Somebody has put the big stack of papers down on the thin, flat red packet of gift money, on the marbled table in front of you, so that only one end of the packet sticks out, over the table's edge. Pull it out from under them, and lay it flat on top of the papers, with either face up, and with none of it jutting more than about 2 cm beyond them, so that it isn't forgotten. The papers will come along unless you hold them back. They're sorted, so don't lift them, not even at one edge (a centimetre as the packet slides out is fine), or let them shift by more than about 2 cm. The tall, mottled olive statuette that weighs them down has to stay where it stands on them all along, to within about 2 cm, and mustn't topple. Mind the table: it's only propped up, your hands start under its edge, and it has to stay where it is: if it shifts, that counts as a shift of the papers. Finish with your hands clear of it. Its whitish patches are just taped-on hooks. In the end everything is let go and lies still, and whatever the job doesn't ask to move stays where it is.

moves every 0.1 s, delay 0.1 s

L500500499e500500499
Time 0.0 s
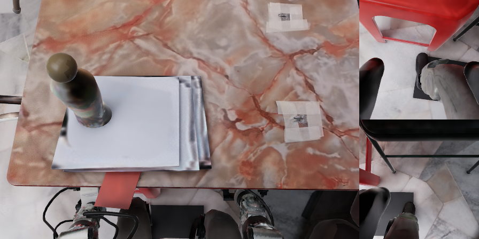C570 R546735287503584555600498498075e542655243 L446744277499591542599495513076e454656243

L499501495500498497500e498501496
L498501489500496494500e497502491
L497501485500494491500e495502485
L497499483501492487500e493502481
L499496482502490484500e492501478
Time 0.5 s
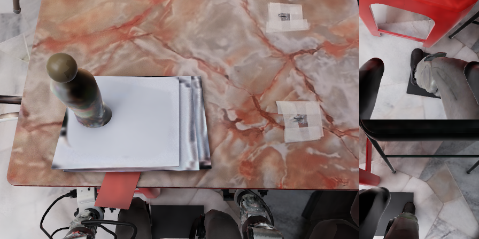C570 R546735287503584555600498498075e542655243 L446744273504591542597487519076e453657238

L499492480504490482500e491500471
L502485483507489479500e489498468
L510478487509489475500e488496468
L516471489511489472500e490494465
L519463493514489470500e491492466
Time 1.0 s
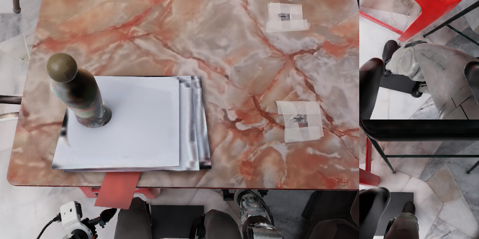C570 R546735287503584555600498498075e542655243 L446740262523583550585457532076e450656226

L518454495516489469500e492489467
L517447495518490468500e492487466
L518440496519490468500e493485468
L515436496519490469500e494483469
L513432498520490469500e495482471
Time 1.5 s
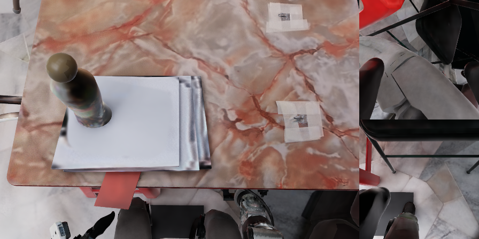C570 R546735287503584555600498498075e542655243 L454719258546552572550418527076e447651211

L509433497519491470500e495482476
L504437495517491473500e496482478
L501443495515492476500e497483481
L499452495512493480500e498485484
L497463496509494485500e498488488
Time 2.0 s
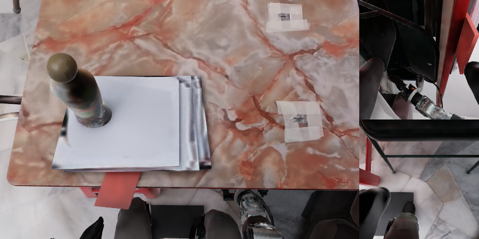C570 R546735287503584555600498498075e542655243 L458693256548511587511401507076e445644201

L497475496506496491500e498491492
L497487497503498496500e499495495
L498495497
L498499496
L497499496
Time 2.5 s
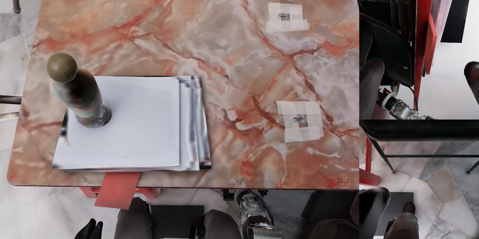C570 R546735287503584555600498498075e542655243 L458685256546499589500400499076e445642199

L498500496
L498500496
L498500497
L499500498
hold
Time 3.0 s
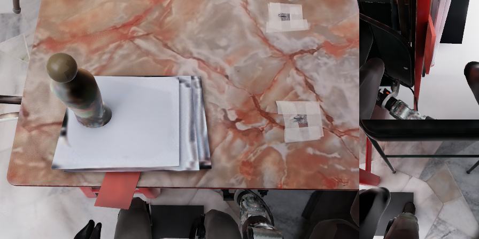C570 R546735287503584555600498498075e542655243 L457685255545499589500400500076e445642199

hold
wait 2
R507502488499498501460
R513505476499495501460
R518503468499493501460
R518500467499491502460
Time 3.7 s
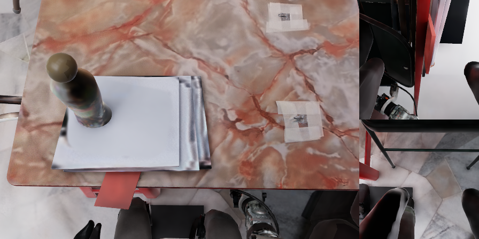C570 R549737281501585553600499501037e544655239 L457685255545500589500400500076e445641198

R518498467499491502470
R511497482500493502488
R511494479500493502500
R514491472500492502500
R519488466500491502500
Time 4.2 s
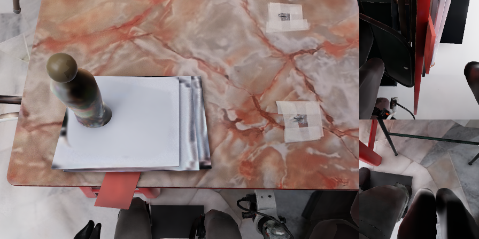C570 R555736268492585552599502513000e549655229 L457685255545500589500400500076e445641198

R513491478500493502500
R513477479502489503500
R515466470502485505500
R514451476503481506500
R504445492505480508500
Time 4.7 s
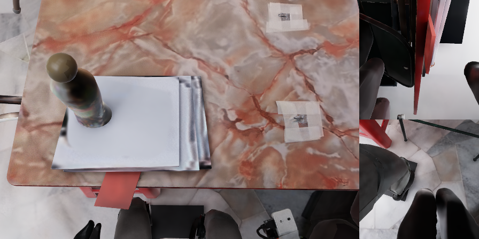C570 R562727254478585548595507531000e555650215 L457685255545500589500400500076e445641198

R496440505506480507500
R491439512507480507500
R482440516506480507500
R478442518506480507500
R468445519506480507500
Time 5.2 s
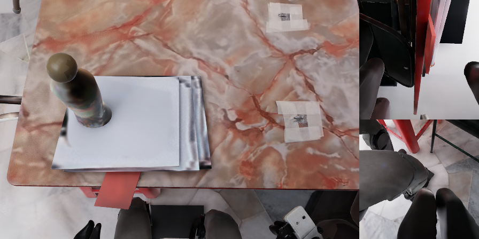C570 R558702256453577543578513561000e563639205 L457685255545500589500400500076e445641198

R462449517506480506500
R455454518506481506500
R451459519506481505500
R454470517505485504500
R460478515505488503500
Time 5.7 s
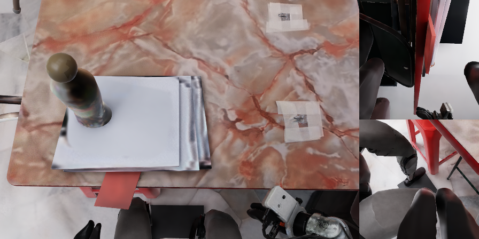C570 R539683264435569532554512583000e567636207 L457685255545500589500400500076e445641198

R464485514504490503500
R477490509503494501500
R476494507503495500500
R471494509504494500500
R464493513505493500500
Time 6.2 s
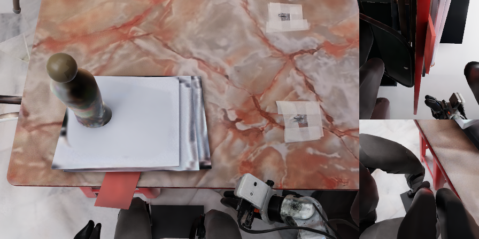C570 R524677269428564526541509591000e568640214 L457685255545500589500400500076e445641198

R475496507503495500500
R475499504503496500500
R470499505504495500500
R462497508506494500500
R474499504504496499500
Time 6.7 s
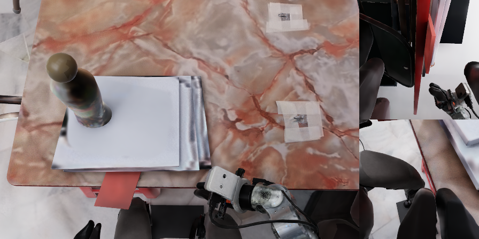C570 R509675273424561523531503595000e565646223 L457685255545500589500400500076e445641198

R474499503504497498500
R470499503505496498500
R461497505506495499500
R473500502504497499500
R474503502504498498500
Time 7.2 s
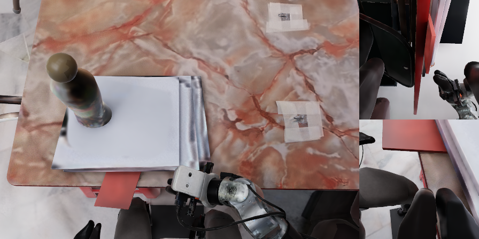C570 R494674274422559521524496597000e558651232 L457685255545500589500400500076e445641198

R470503503505498497500
R463500505507497497500
R475502504505498497500
R481508503502498496500
R483510504500498496500
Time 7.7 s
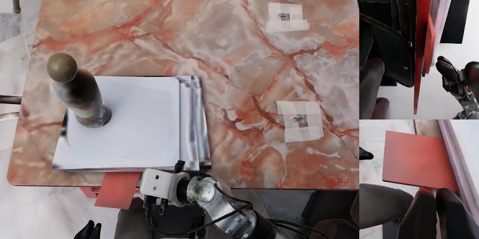C570 R481675275423560521518489598000e549654240 L457685255545500589500400500076e445641198

R483510505500498496500
R488510504500499496500
R490507504500499497500
R491505504
R495502504
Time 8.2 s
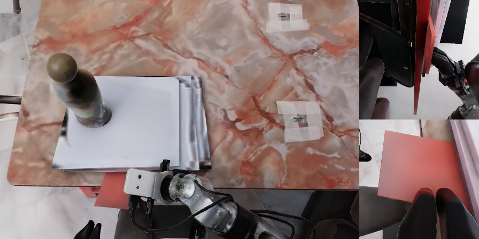C570 R474679275426565517513489599000e544654244 L457685255545500589500400500076e445641198

R496500506
R495499508
R494499509
R494499509
R496499508
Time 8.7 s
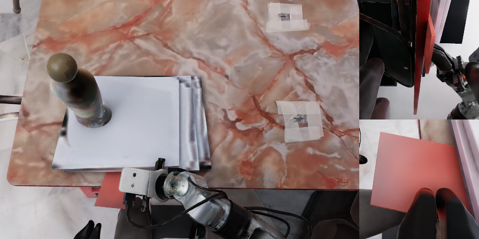C570 R472681276426565517513489599000e542654245 L457685255545500589500400500076e445641198

R498499507
R501499505
R501499505
R502499505
R502499505
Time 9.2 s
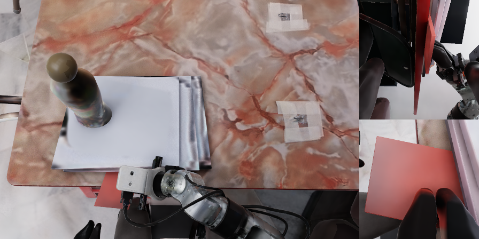C570 R471681277426565517512489599000e541654246 L457685255545500589500400500076e445641198

R502499504
R501499502
hold
hold
hold
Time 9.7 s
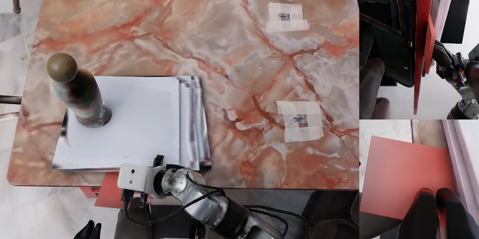C570 R471681278426565518514488598000e541654246 L457685255545500589500400500076e445642198

hold
L505501501500498500500e505501498
L518503506500494500500e516503494
L530503515501487500500e531505490
L535499524501481500500e543506489
L528493530501477501500e546503491
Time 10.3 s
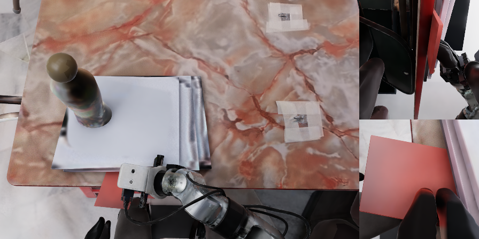C570 R471681278426565518514488598000e541654246 L464686258535500594499400500076e452642196

L516489530500477501500e541501495
L507490523500483501500e528500498
L504494512500491500500e514500500
L503497505
L503498502
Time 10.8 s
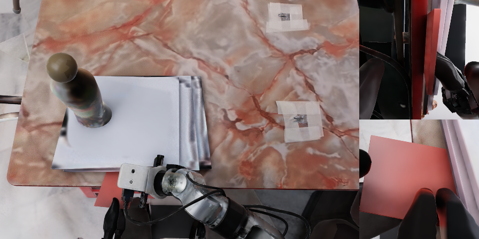C570 R471681278426565518514488598000e541654246 L468683267510501599501400500076e466643194

L503498502
L503498502
L503498502
L503499501
L502499501
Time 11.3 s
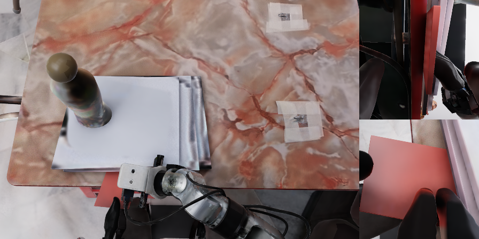C570 R471681278426565518514488598000e541654246 L469683267510500600501400500076e466643194

hold
hold
hold
hold
R500498502 L500499501500500500485
R500496504 L500499502500500500485
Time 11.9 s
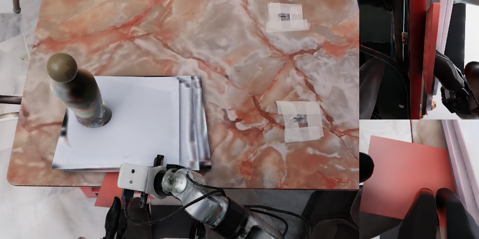C570 R471681278426565518514488598000e541654246 L469683267510500600500400500073e466643194

R500497504 L500499502500500500491
R500498503 L500500501500500500480
R500499503 L500500500500500499481
R501500502 L500500500500500500460
L500500500500501500460
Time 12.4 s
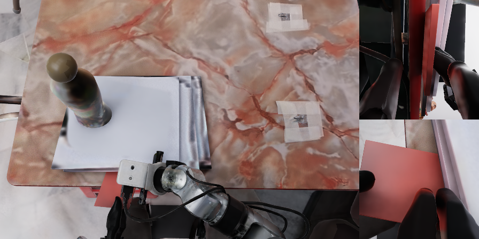C570 R471679280426564519514487598000e540653247 L469682268510500600500400500037e466643194

L500500500500501500470
L501500500500500500490
L500501500
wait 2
R500501501 L500501498
R500500502 L499500496
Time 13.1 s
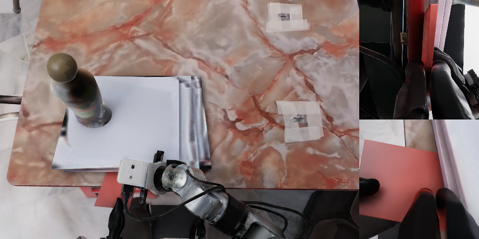C570 R471679280426565519514488598000e540653247 L469682268509500600500400500004e466643194

R501500503 L499500494
R500499502 L499500494
R500499503 L499501492
R501499504 L499501491
R501499506 L498501489
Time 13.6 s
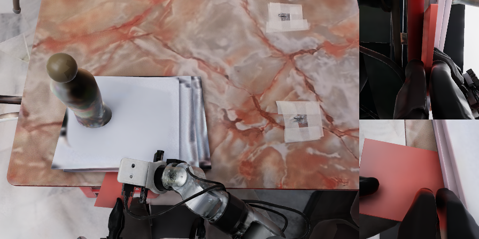C570 R471680280426565517513489599000e540653248 L469682267509500600500400500004e466643194

R501499506 L498501489
R502499508 L498501489
R503499510502502499500 L498501488
R504500511502502499500 L499501488
R504500512503503499500 L499501487
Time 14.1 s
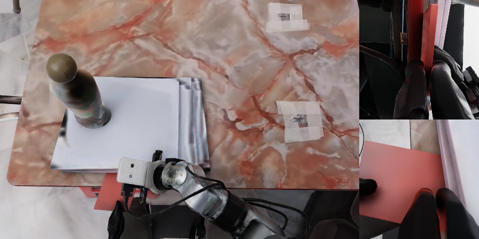C570 R471679279425565513510492599000e540653249 L469682266509500600500400500004e466642194

R505500514503504499500 L498501487
R505500514504504499500 L498501488
R505500514504504498500 L498501490
R505500513504504498500 L499501491
R506500512504505498500 L499501491
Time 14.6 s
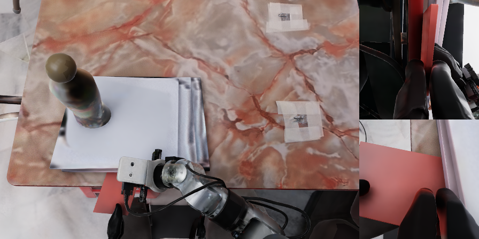C570 R471679279425565512509492599000e540653249 L469682264509500600500400500004e466642193

R505500512504505499500 L499501492
R505500512504504499500 L499501494
R505501511504504499500 L499501495
R505501511503504499500 L499501495
R505501510503504498500 L499501496
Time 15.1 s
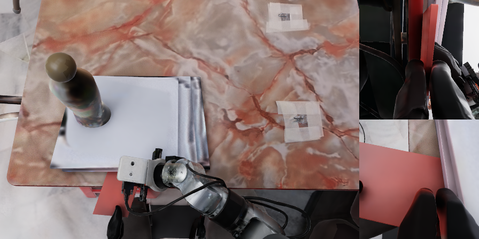C570 R471679280425564513510492599000e540653249 L469682263509500600500400500004e466641193

R505501510503504498500 L499501496
R505501509503504498500 L499501495
R504500509503503499500 L499501495
R504500509503503499500 L499501496
R504500509503503499500 L499501496
R504500508503503499500 L499501496
R504500508503503499500 L499501496
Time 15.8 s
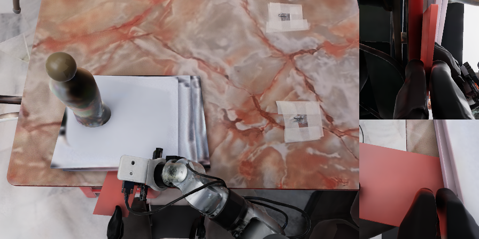C570 R471679280425564514511491599000e540653249 L469682263509500600500400500004e466641193

R503500507502502499500 L499501496
R503500506502502499500 L499501496
R503500506502502499500 L499501496
R502500505 L499501496
R502500505 L499501496
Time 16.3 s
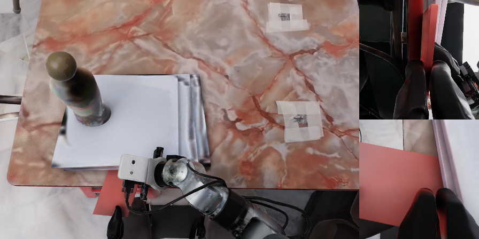C570 R471679281425565515512490599000e540653249 L469682263510500600500400500004e466641193

R502500505 L499501496
R502500504 L499501496
R502500504 L499501496
R502500504 L499501496
R501500504 L499501496
R501500504 L499501496
R501500503 L499501496
R502500503 L499501496
R502500503 L499501496
R501500503 L499501496
R501500503 L499501496
R501500502 L499501496
R501500502 L499501496
R501500502 L499501496
R501500502 L499501496
L499501496
L499501496
L499501494
R500500500 L499501491
L498501489
L498501489
R500501498 L498501489
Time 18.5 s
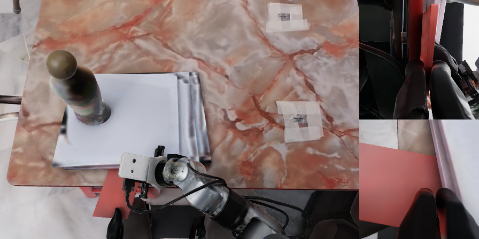C570 R472679282426565517513489598000e540653249 L469682262510500600500400500004e466641192

R500501498 L498501489
R499501497 L498501489
R499501496 L498501489
R499502496 L498501489
R499502496 L497500489
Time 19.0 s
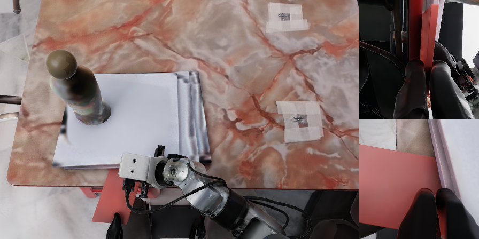C570 R472679283426565518514488598000e540653249 L468682259510499600499400500004e466640192

R499502495 L497501489
R499502495 L497501489
R499502495 L497501489
R499501495 L497501489
R499501495 L497501489
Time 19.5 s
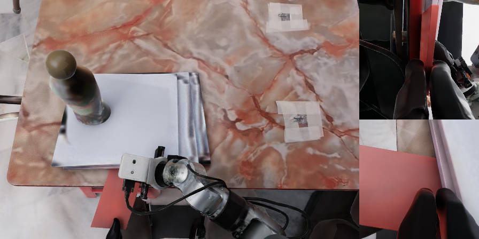C570 R472679282426565519514488598000e541653249 L468682257510499600499400500004e465639191

R499501495 L497501489
R499501496 L497501489
R499500497 L497501489
R499500497 L497500489
R499500498 L497500489
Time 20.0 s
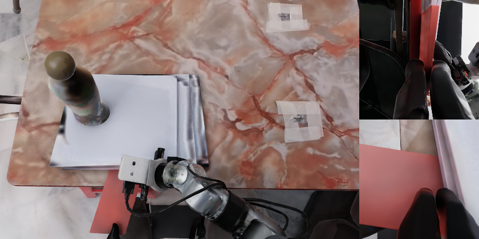C570 R472680281426565518513488598000e541653248 L468682254510499600499400499004e465638190

R499500498 L497500489
L497500489
L497500489
L497500489
L497500489
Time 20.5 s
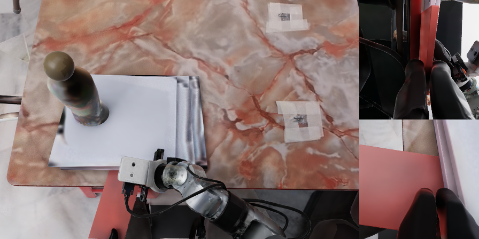C570 R472680281426565517513488598000e540653248 L467682251510500600499400500004e465637190

L497499489
R500500500 L497499489498500501497
L497498489
R500501500 L497498490
L497498490
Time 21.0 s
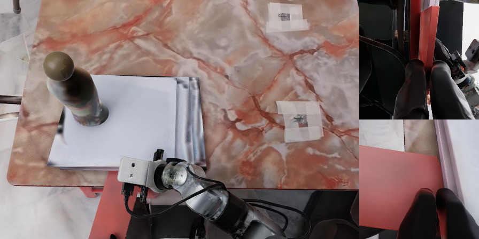C570 R471679280426565517513489599000e540653248 L467682248510501600500400501004e465636189

L497497490498500501497
R501501500 L497497489
L497497491498500501497
L497497491
R500500499 L497496491498500501497
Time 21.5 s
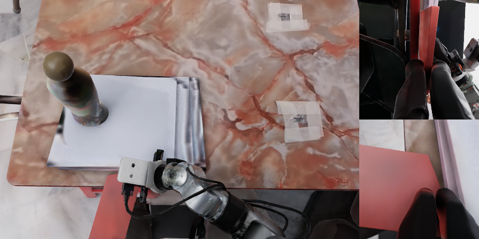C570 R471680280426565517513489599000e540653248 L467681246510503599500400503004e465634188

L497496491498500501497
L497496491498500502497
R499499498 L498496493
R498499498 L498497496499500501497
R498499498 L498498497
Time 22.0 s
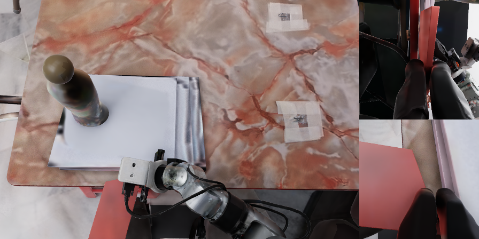C570 R472680281426565518514488598000e541653248 L466680242510506599501400506004e465631186

R498499498 L498498496499500501497
R498499498 L498498495
R498499498 L498497496498500501497
R498499498 L498497496
L498497496
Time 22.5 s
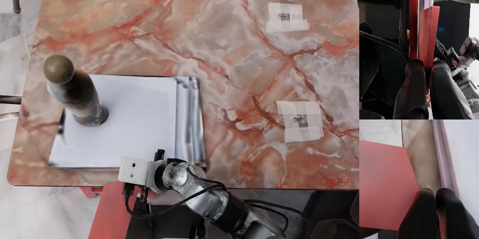C570 R472680281426565518514488598000e541653248 L466678241510507599501400507004e465629185

L498498496498500501497
L498498495
L498498495
L498499496
L499499497
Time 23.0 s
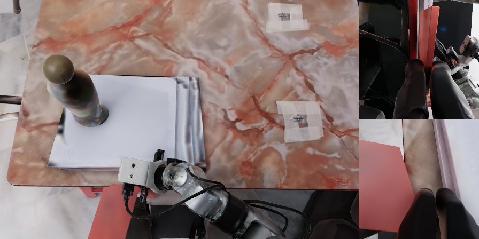C570 R472680281426565518514488598000e541653248 L466677239510509599502400509004e465627184

hold
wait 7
R505496499 L499500500
R510493498 L499499500
R514491497 L500498501
R514489498 L500497502
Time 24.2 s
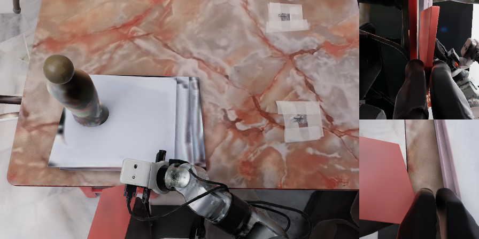C570 R473678280426565518513488598000e542653247 L465677238510510599502400509004e465626184

R513489497 L500497502
R514490499499502501500 L500495502
R516492500500504501500 L500493503
R517492501500505501500 L500491503
R517493501500505501500 L499491504501501500497
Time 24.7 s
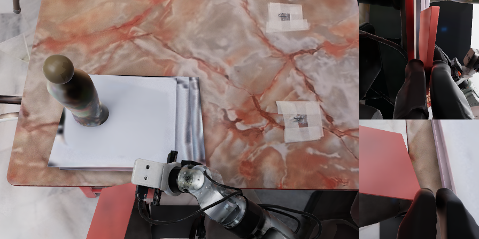C570 R479674279426564520516488598000e547653246 L465675238510510599503401510004e465624183

R517493502500505502500 L499491504
R516493501500504502500 L499491504
R517493502500505502500 L498489507501501500497
R517494503501506502500 L498488510
R518496504500507502500 L499486512502502501497
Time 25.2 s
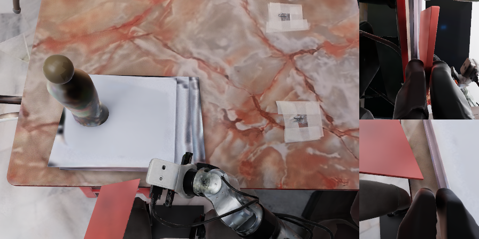C570 R486671279425562525522488597000e551653241 L465671240512510599503400509004e464621182

R517495504501507503500 L499486512
R517495504501507503500 L499485512501502501497
R512496503501505502500 L499490509
R511497504501504501500 L499493512
R512497504501505502500 L500497516501502500497
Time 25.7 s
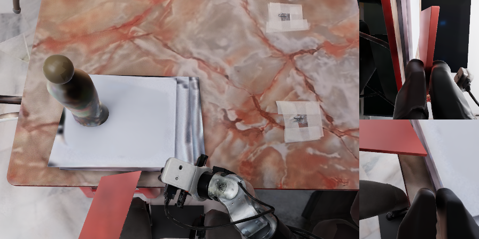C570 R492670280425559531531489594000e554653235 L465667243515509598505401509004e463618182

R514498503500505502500 L500497519
R514497503501505502500 L500497520501503500496
R514497503501505502500 L500497520500503500497
R514497503501506502500 L501496520
R513497503500505501500 L501496519501502500497
